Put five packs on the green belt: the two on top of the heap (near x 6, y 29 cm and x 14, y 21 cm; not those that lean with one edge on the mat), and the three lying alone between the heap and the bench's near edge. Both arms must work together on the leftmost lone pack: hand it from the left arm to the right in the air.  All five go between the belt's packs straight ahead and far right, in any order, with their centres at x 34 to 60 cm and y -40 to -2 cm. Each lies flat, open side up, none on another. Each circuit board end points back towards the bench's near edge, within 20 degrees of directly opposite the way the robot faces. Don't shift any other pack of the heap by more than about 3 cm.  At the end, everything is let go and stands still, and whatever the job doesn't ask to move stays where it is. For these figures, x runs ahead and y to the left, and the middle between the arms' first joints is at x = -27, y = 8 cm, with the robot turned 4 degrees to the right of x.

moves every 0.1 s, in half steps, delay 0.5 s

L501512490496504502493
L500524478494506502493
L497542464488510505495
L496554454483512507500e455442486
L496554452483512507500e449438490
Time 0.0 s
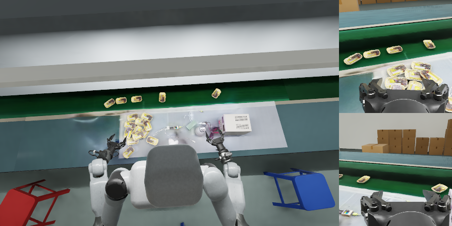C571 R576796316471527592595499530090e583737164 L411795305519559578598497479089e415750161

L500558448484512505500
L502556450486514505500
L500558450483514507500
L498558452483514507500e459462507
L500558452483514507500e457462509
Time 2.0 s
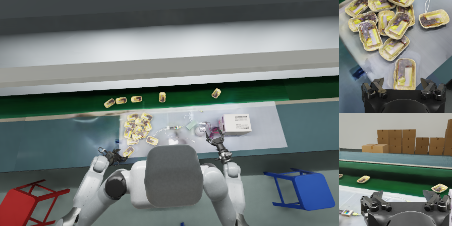C571 R576796316471527592595499530090e583737164 L410830276523592532580501440083e379726174

Le489488511
hold
hold
hold
L501512492
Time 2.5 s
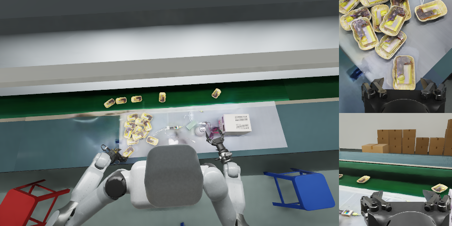C571 R576796316471527592595499530090e583737164 L411832276521594527577501436083e373724181

L499526484
L502534480
L499534488e489496515
L500528500502498500500e482496523
L504524498
L504520496
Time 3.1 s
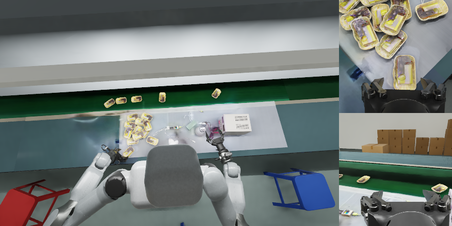C571 R576796316471527592595499530090e583737164 L411834275522594527577500436083e372723182

L504516502
L504510502e484492523
L504508500e480488526
L502510498
L502512496
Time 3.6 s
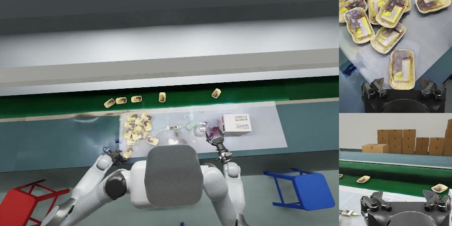C571 R576796316471527592595499530090e583737164 L411841273521594527578501437083e370722185

L504510502
L504510502e482492529
L504508502e479486534
L500506496
L502504494
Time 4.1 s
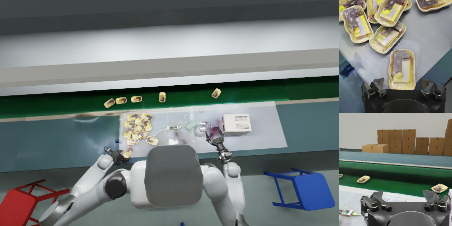C571 R576796316471527592595499530090e583737164 L412843274521594527578501437083e367722189

L500502496
L502502496
hold
hold
R501494512496492500500 L500500500498500500460
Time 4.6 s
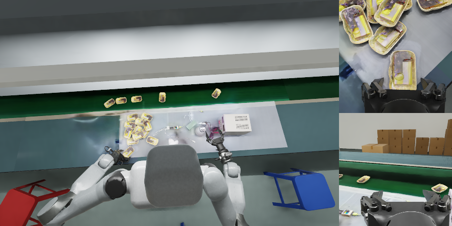C571 R576796316471527592595499530090e583736164 L412845275521594527578501437083e365721193

R502488526490484501500 L500500500500500500460
R496476546486476499500 L500500500500500500469
R487472557484468499500 L500500498500500500483e486484523
R469474558484464497500 L500484500500500500483e486472519
R458482553484466497500 L500470498500500502483
R443492542484466497500 L511450509500504500490
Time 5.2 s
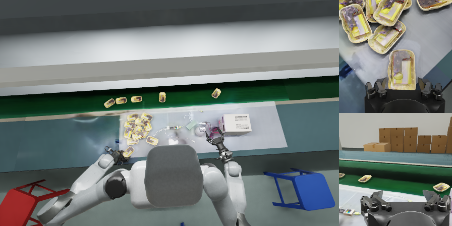C571 R576795318467531589594502534090e589736168 L412845275521594527578500437058e364720194

R439500533484466495500 L521438516500508498490
R436506525484468495500 L531442537504512498490e486478527
R434508519484468495500 L541456543504514498490e473482556
R433512513484470495500 L551470546502516498490
R433512513484470495500 L550480548502514498490
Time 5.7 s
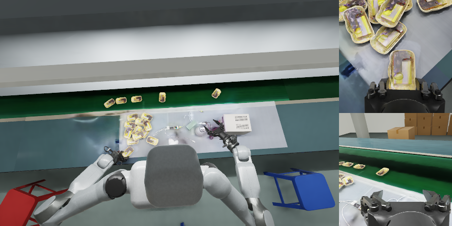C571 R569792329445545570581510558090e612735187 L413840274521594526578500437058e362716197

R433514509485470493500 L552488550504514498490
R435516507487470491500 L552494548502516498490
R435518505489472489500 L553498546502516498490e485456659
R437520505489474487500 L546502550502516500490
R438520503489472485500 L547504544500516500490
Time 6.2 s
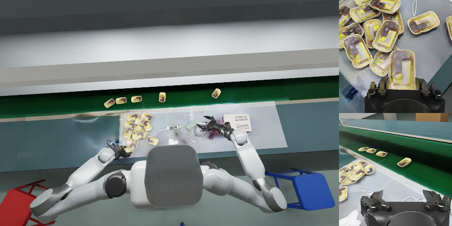C571 R552795333431555546564518575090e628728213 L423830285526593526570500429058e358711211

R442524499491472483500 L546502550502514500490
R444530496491472481500e453390663 L548502550502514498490
R441532491491472483500 L550502550502514498490
R436526497495474486500 L548502550502514498490
R436526497497476486500 L550500552502514498490
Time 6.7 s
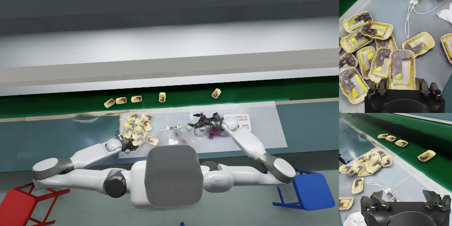C571 R535798335426563525548523585090e633710246 L436830298531592523560500420058e356704245

R434524497499478486500 L550500552500514498490e544488584
R434524499499478486500 L552500552502514496490e546488580
R434524499501478486500 L548500554502514498490
R436524501503478486500 L548500552502514498490
R436526499505478486500 L550498554502514498490
